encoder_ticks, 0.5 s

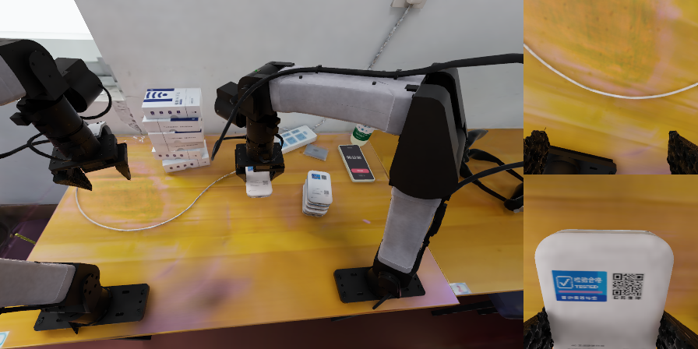R joints 48 110 95 -74 0 46, 242 -40 119, 0 -1 -100, 3 -100 1, 63. L joints -6 79 70 -81 1 -24, 217 290 161, -1 -1 -100, 31 -95 1, 76. Camera -90 2 553, 62 -10 -78, -8 -99 6
2591,3299,3125,1201,2052,2571,63,1984,2945,2846,1122,2055,1779,76

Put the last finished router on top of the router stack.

2496,3164,3003,1185,2052,2529,53,1984,2945,2846,1122,2055,1779,76
